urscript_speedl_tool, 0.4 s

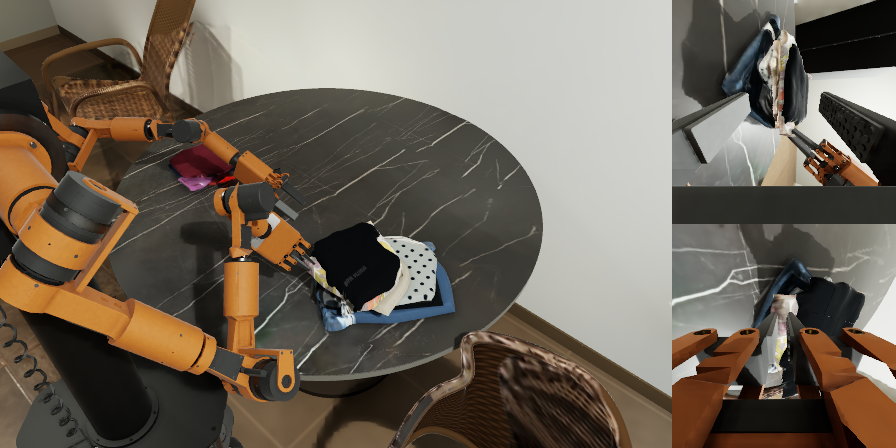R -68 917 863, 41 85 34, 65 -53 55, 9. L -88 891 1017, 79 42 -45, 31 -90 -29, 72. Camera 1053, 0 68 74, 100 0 0

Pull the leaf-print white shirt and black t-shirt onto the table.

speedl(in_tool([0.010, -0.002, 0.000, 0.00, 0.00, 0.00]), a=5) # right
rq_move(255) # right
speedl(in_tool([0.000, 0.000, 0.000, 0.00, 0.00, 0.00]), a=5) # left
rq_move(3) # left
